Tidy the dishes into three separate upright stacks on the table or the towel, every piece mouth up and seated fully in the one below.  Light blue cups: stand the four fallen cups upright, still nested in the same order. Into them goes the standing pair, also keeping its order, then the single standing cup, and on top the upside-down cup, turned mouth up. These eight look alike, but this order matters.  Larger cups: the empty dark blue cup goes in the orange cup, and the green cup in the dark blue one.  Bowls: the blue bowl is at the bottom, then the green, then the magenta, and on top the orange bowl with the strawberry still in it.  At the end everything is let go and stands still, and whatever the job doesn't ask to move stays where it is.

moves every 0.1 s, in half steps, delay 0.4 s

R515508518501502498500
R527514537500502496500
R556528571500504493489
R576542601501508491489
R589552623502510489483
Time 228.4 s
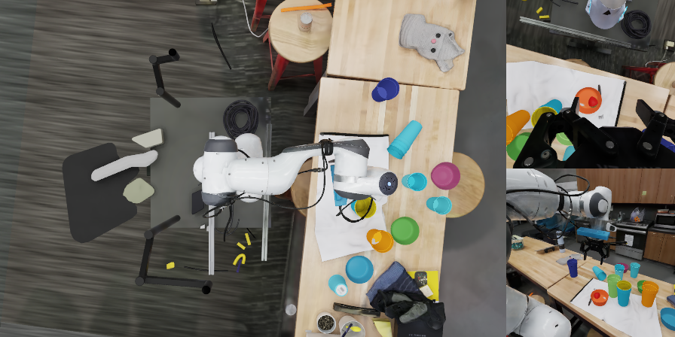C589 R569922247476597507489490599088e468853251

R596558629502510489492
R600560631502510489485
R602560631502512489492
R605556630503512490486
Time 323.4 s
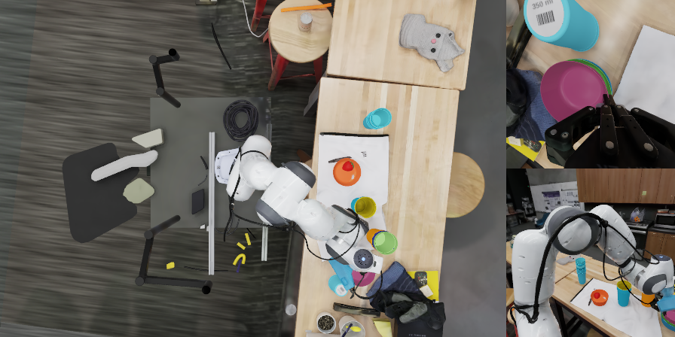C589 R594988156510597480452522585003e517860234

R497498505
R497498505
R498498503
R498498503
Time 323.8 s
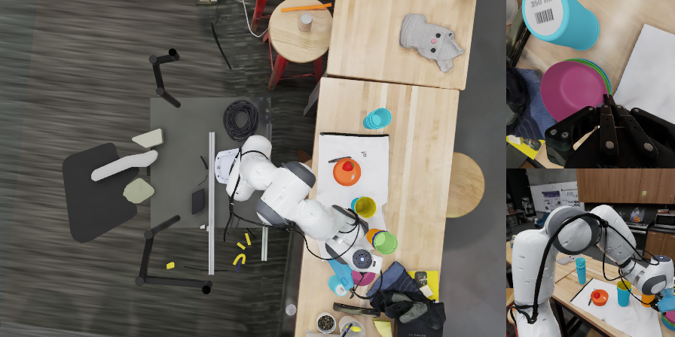C589 R594988156510597480452523585003e517860234

R497498501
hold
hold
hold
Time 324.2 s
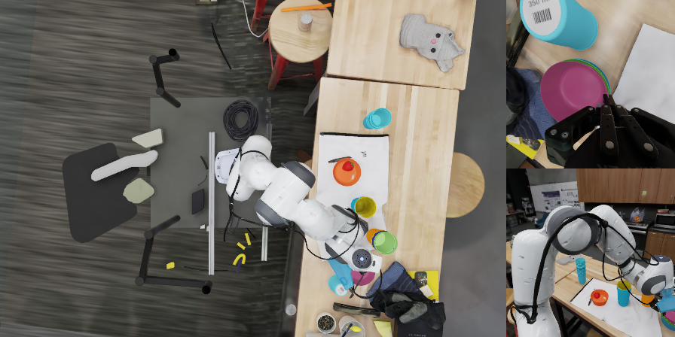C589 R594988157510597480452522585003e516860234

hold
R501498498500500500518
R501498498500500500518
R501498498500500500517
R500498500502500501508
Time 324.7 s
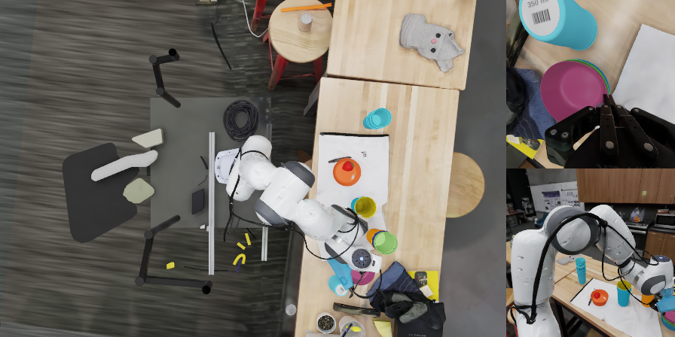C589 R593988157510597480452522585003e516859234

R497476505
R495454509
R485438526503502502500
R473432542503506502500
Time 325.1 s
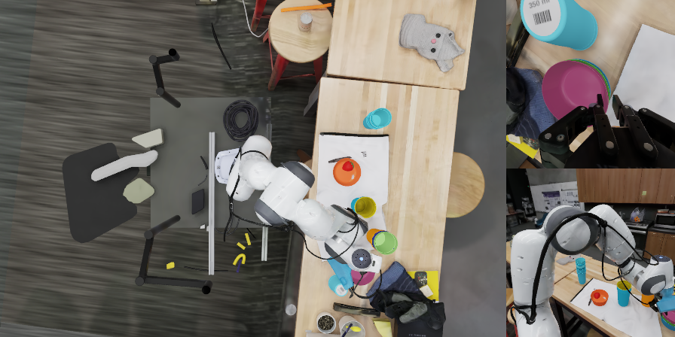C589 R593988157511597480452523585022e515859234

R452442572510520503500
R434456598516534505500
R419474624525550505500
R411484638529560503500
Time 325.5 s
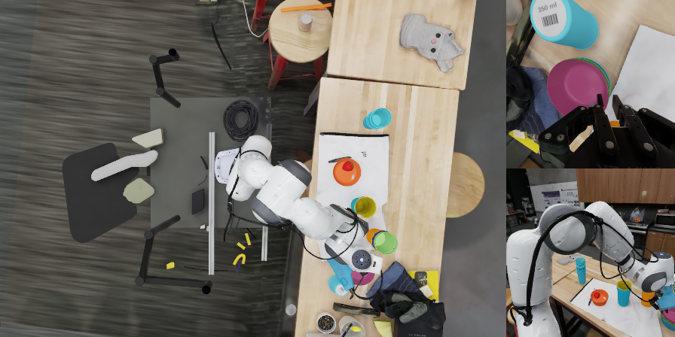C589 R593981158512597481453522585022e511857237

R419494652531568502505
R432500662534572501505
R455502670536574502506
R472504673536574502500
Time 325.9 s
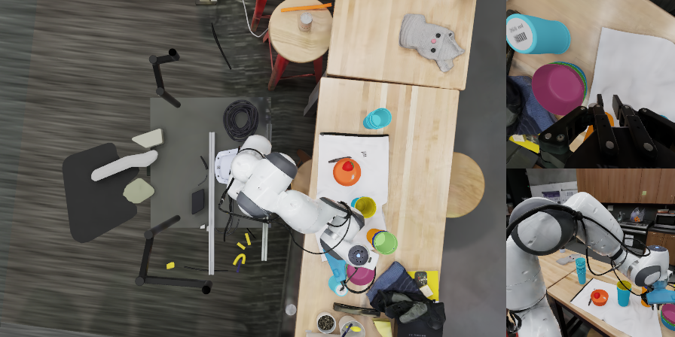C589 R584976172508599490471512595022e499853243

R489506671534574501500
R498508667534574501500
R504510657531568502500
R509508644529562503500
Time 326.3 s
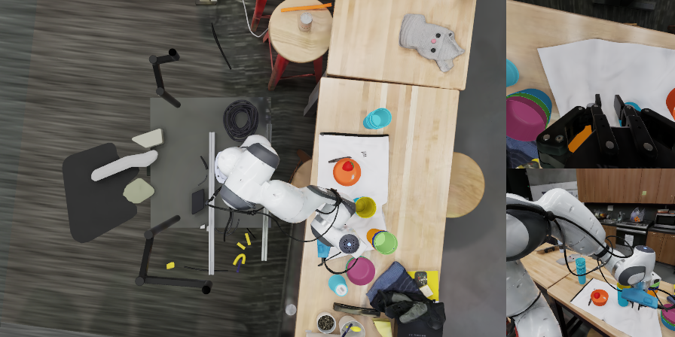C589 R576977196507600505505495600029e488851249

R513506618520544502500
R517506595511530502500
R513502558504520500500
R510500531502514501500
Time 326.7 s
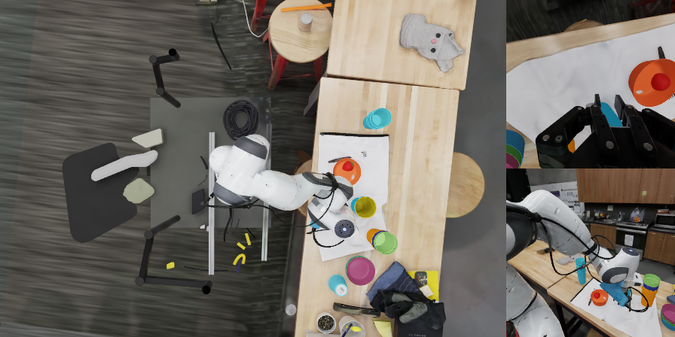C589 R577980221511598519537478590029e482851253

R507498511500510500500
R508496502500508500500
R508496502500508500500
R506498501500508500500
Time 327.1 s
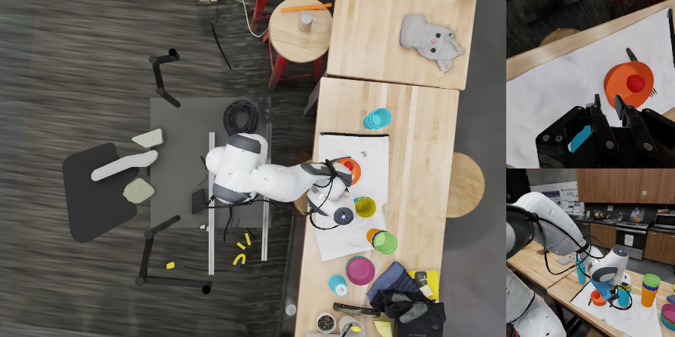C589 R578981232512597523546474585029e480851254

R506498501500506500500
R505498503
hold
hold
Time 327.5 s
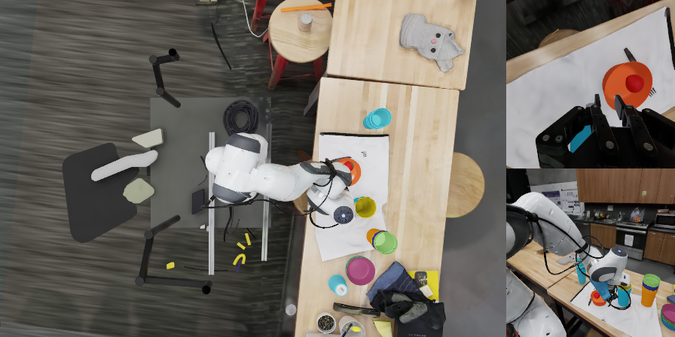C589 R578980232512597523548474584029e480851254

hold
hold
hold
hold
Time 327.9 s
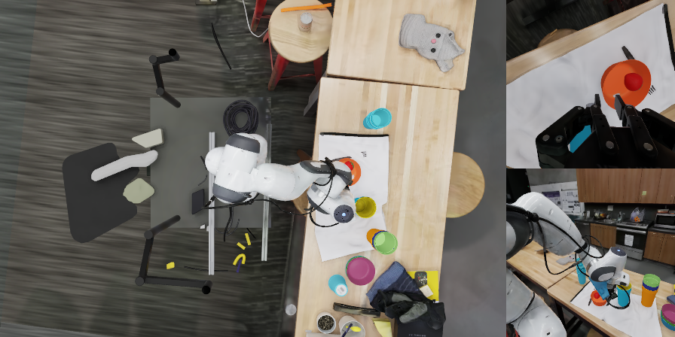C589 R579980233513597522549474583029e480851254

hold
hold
R502518504
R505536507
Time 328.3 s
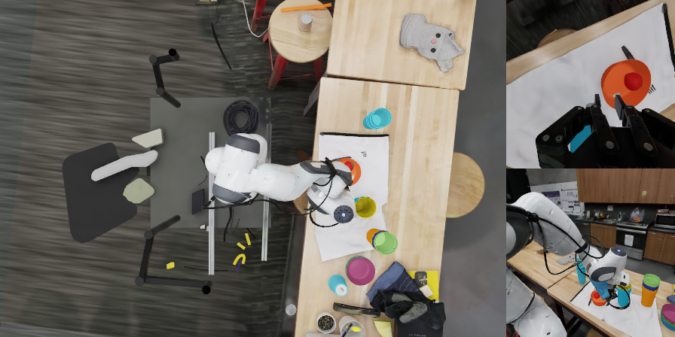C589 R579980233513597523550474583029e480851253

R507558511
R508576514
R508578514
R508574509
R506562506
R507552504
R506536501
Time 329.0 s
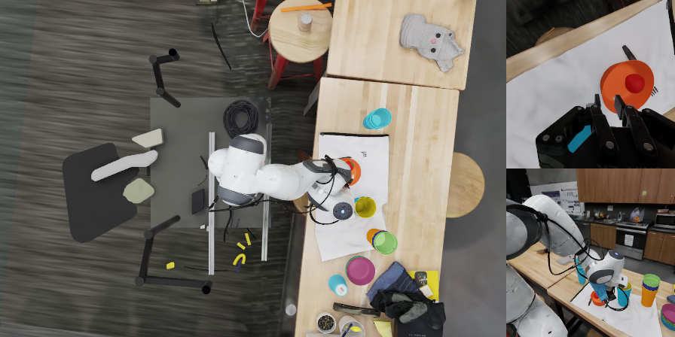C589 R580987235514597522550474583029e485851252

R505524499
R506514497
R507510495
R506508497
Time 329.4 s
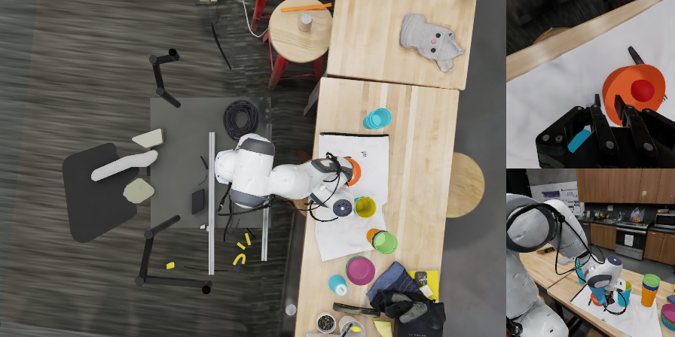C589 R580994237513597522550475583029e492851251

R508508498
R506508497
R505508499
R503506499
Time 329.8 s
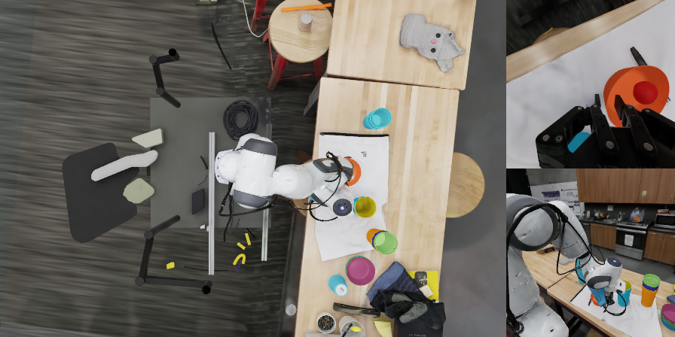C589 R580995237513597522550475583029e494852250

hold
hold
hold
hold
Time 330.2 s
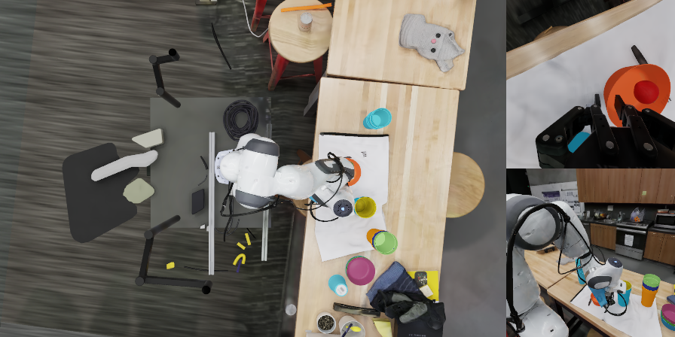C589 R581996236512597523549474583029e496852250

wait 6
R500496500501500498472
R500496500501500498472
R498496499501500498474
R497496501500500500484
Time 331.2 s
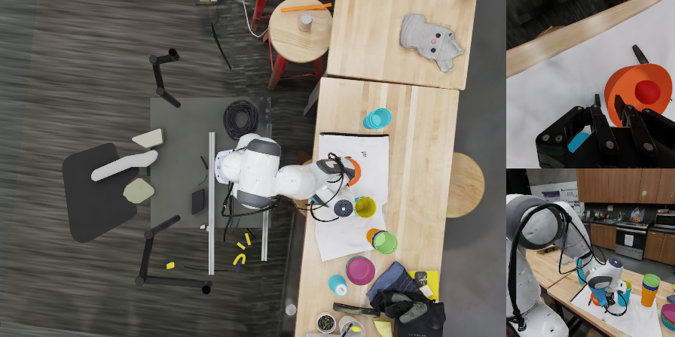C589 R581996236512597522549474583029e497852250

R497496501500500500493
hold
R496478500
R496456500
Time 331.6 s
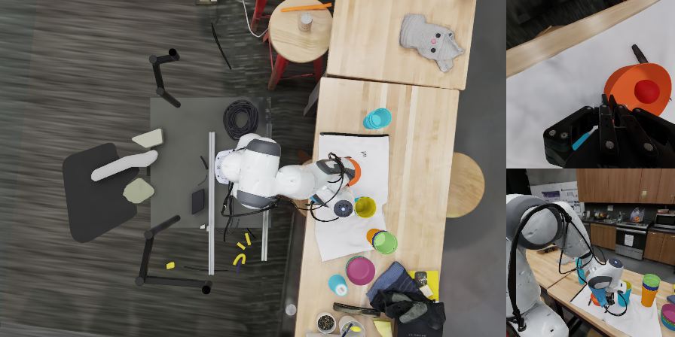C589 R581996236513597523549474583004e496852250

R479436484
R462422466
R432408433501500503497
R408402408500498504497
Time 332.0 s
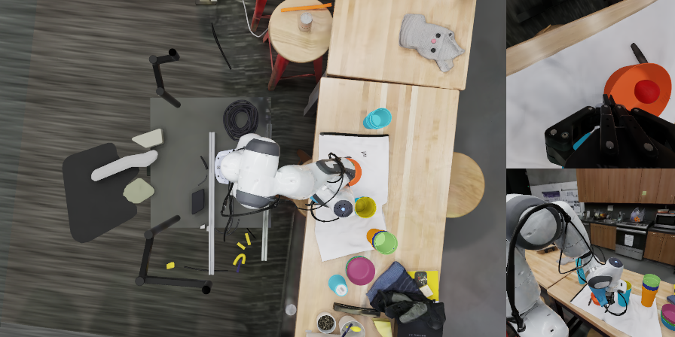C589 R582994236514596523549474583004e493852250

R388402389500496504497
R380404384498492503497
R377410381499490502497
R378414379498488503497
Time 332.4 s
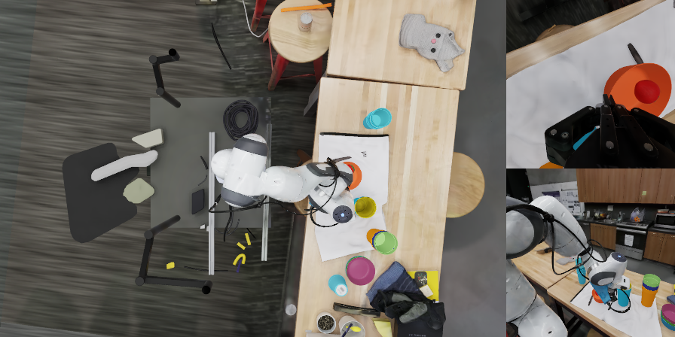C589 R576981226514596523547473584004e479852253

R390418370498488503497
R399420359497488505497
R429434343498488508497
R453446330497488510497
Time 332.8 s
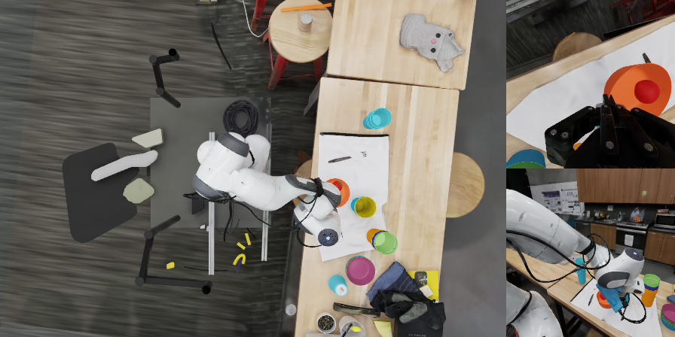C589 R559968209514596524543472586004e465854258

R496472322497488512497
R528494315498486515497
R564520320501486519497
R594536328503486518497
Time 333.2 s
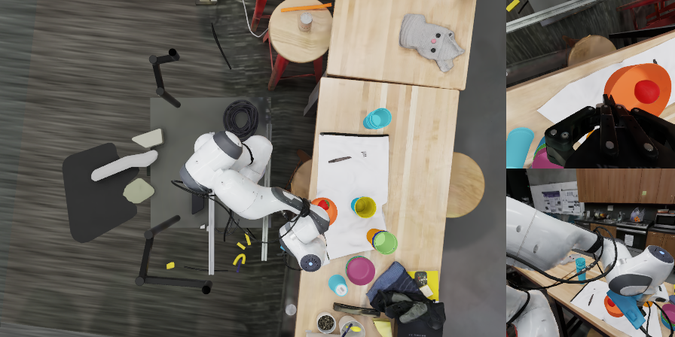C589 R550958192517596524538471588004e463855257

R619548338503486518497
R629556344502486517497
R637564355503486515497
R640566361503486515497
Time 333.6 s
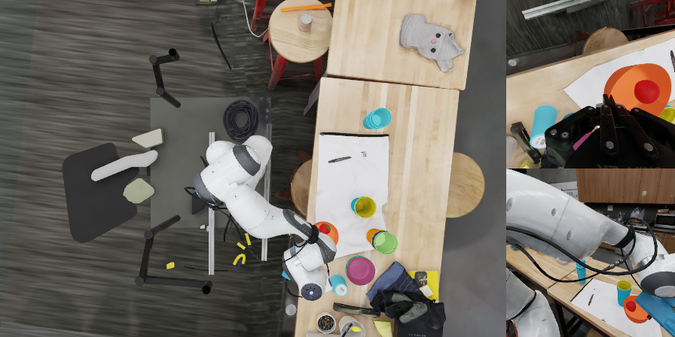C589 R555955168516596523534473590004e480853246

R638568372504486514497
R638570381502488513497
R614566402503492511497
R590560420506494510497
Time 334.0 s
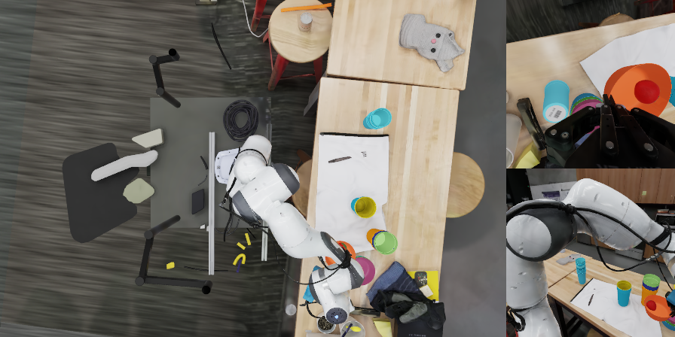C589 R575961149513596523530474592004e507858232

R554546446507496508497
R527532465506498506497
R509524480506498506497
R501518491507500504497
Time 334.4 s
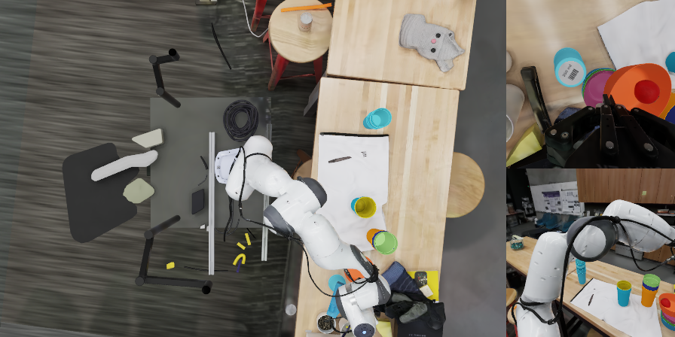C589 R593968136509597523526476593004e526870222

R500518496507500504497
R499520497507500504497
R499522497505500503497
R501518498
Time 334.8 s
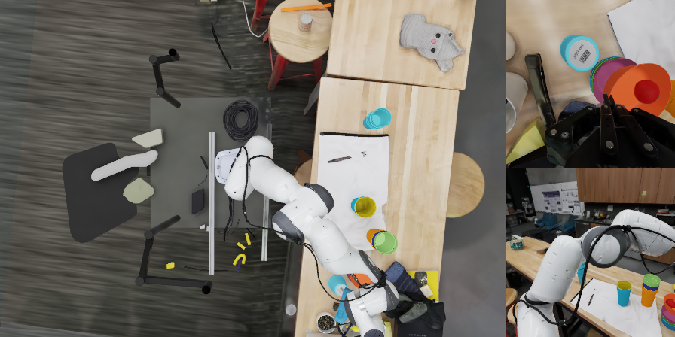C589 R596969132508597523526476594004e532876217

R503512499
hold
R502496501
R499494502
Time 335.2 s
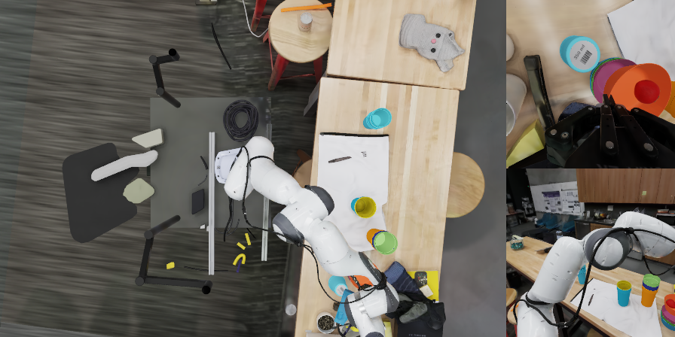C589 R596971132507597525526474593004e532877216

R497494501
R496496502
R496498502
R498498503
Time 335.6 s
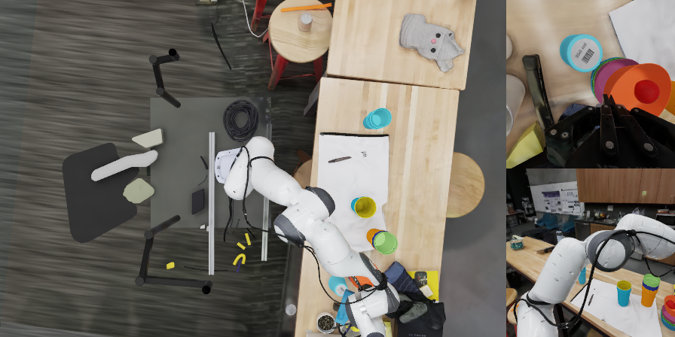C589 R597972131506597525526474593004e533878215

R497498505
R497498505
R497498505
R496514502
R497532501502500501497
R498548499
R499560497
R502562492
R504560489
R505552487
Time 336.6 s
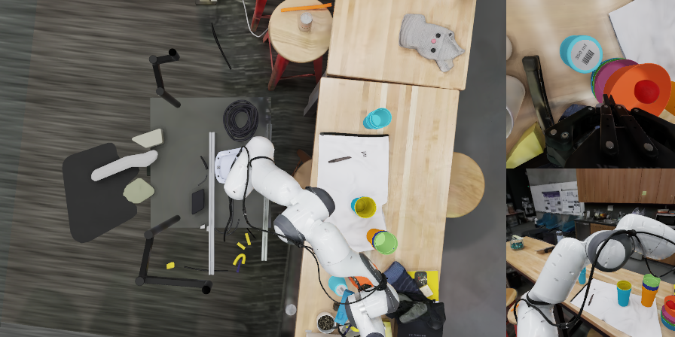C589 R596974132506596527526473593004e533879215

R506544485
R505532487
R505524487495498497497
R505520487495498497497
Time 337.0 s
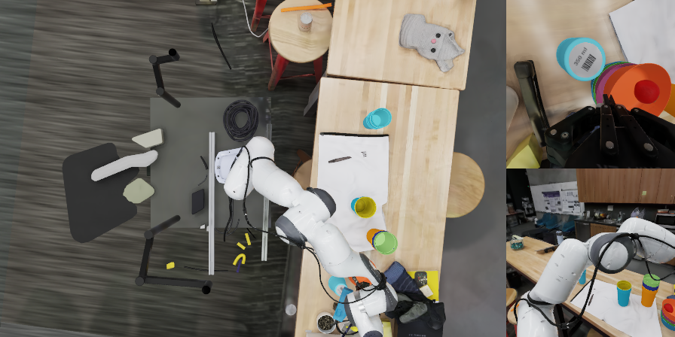C589 R596980133505596528527472592004e534881214

R505518487495498497497
R505518487
R504518489
R503516490
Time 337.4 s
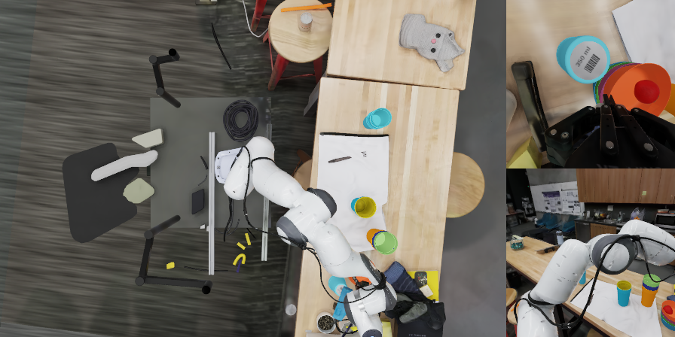C589 R596982132505596528528472592004e535882213

R501512494
R502504497
hold
hold
hold
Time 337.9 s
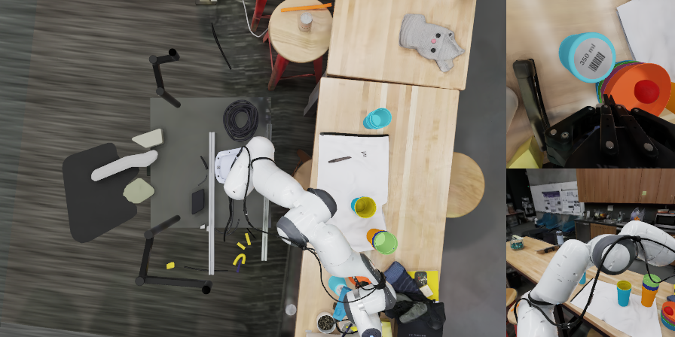C589 R596984131506596526527473593004e535882213

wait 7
R500496500500500500518
R500496500500500500518
R500498500500500500516
R500498500502500501508
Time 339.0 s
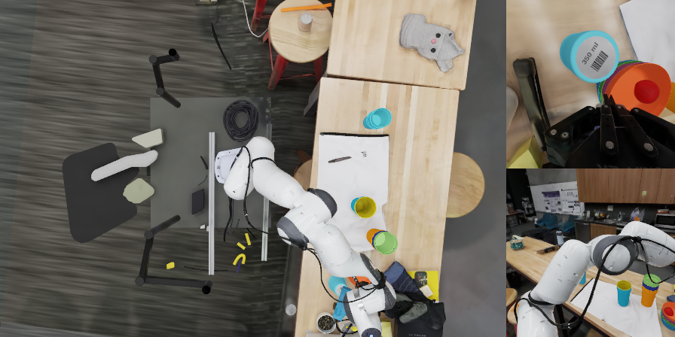C589 R596985131506596526526473593004e535882213

R497478494
R495456488
R488436489506506501500
R480424491510512503500
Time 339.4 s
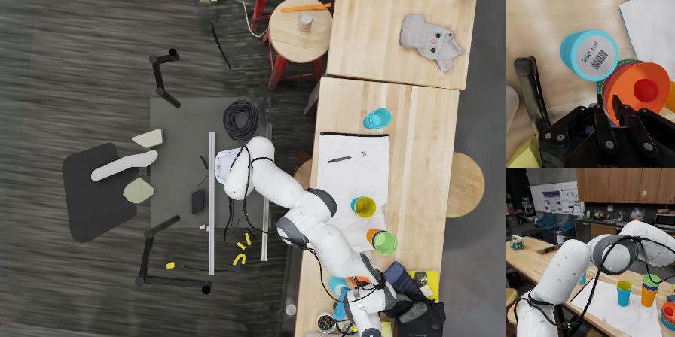C589 R596984131507596526526474593022e535882213

R470426496520526505505
R465432501528540507505
R464442502538552506509
R464452502543558506505
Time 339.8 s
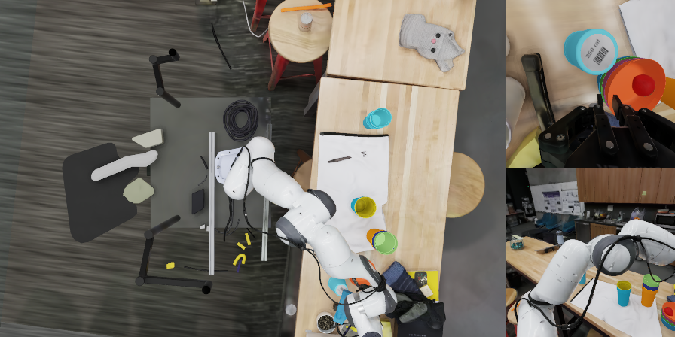C589 R596977128508596526527473592022e533881212

R466458503546562508509
R468462503546562508505
R470466504547562511509
R470468504547562511505
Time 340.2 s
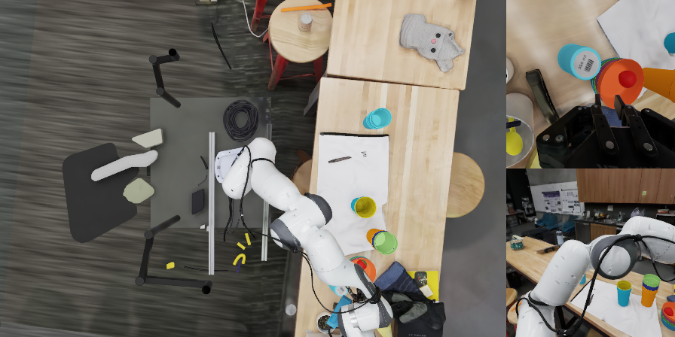C589 R591966128516591538546459579032e529881208

R467470504547562511509
R465472505548562509505
R458478508548564509508
R453484514551564508505
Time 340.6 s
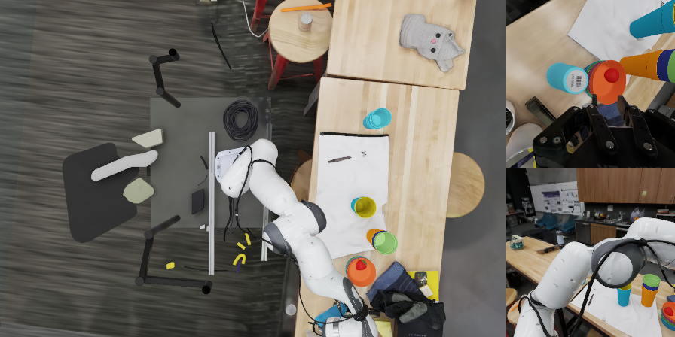C589 R585959128529581550567445550041e524881204

R447496520552564507509
R447502525552564507505
R448512526553564505509
R452518528553566505505
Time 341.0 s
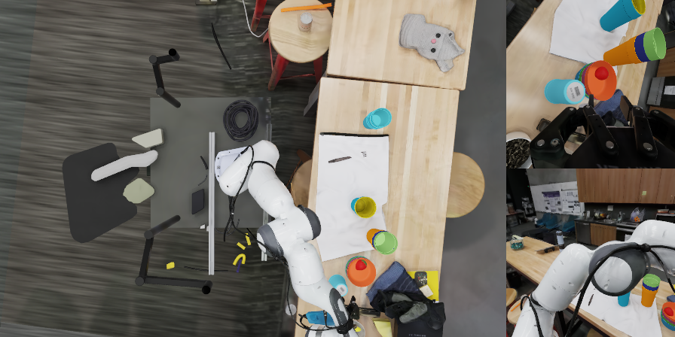C589 R580955126545571555579440514050e519880201

R458528524550566506509
R464536523550568506505
R469540521550568506510
R470542520550568506505
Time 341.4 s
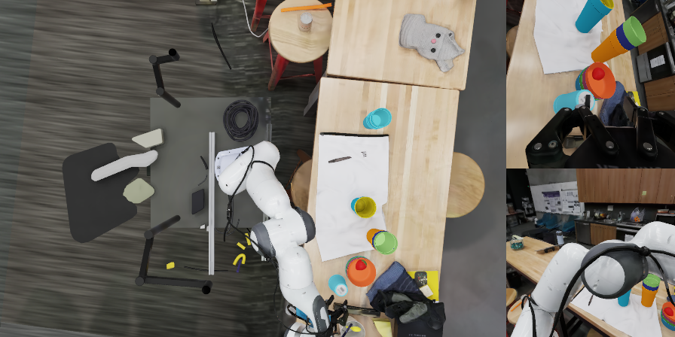C589 R572956126561559553578442476061e515877201

R471544518550568506509
R472544516550568506500
R472544516550568506509
R472542516550568506505
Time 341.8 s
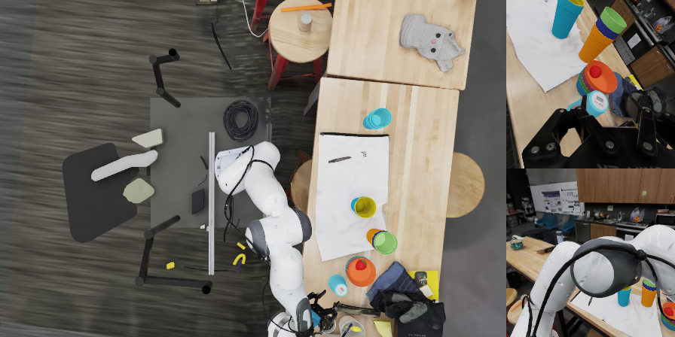C589 R566963127576548543565452440070e512874203

R473542515550568506509
R473542515548568505505
R477546517545562505507
R478550518542556503500
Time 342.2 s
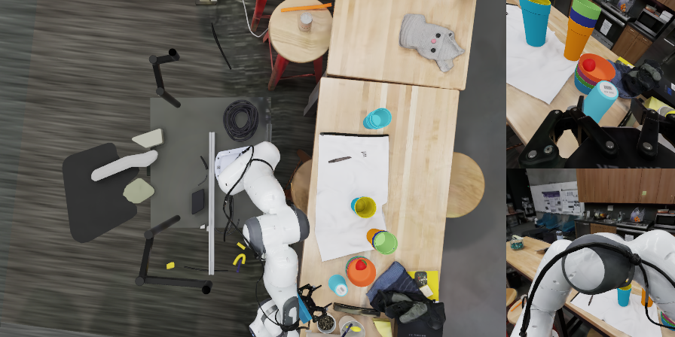C589 R562970126587542527541470414079e510872205

R491550516533542503500
R501550514526530503500
R506534510517518503500
R508520507512510503500
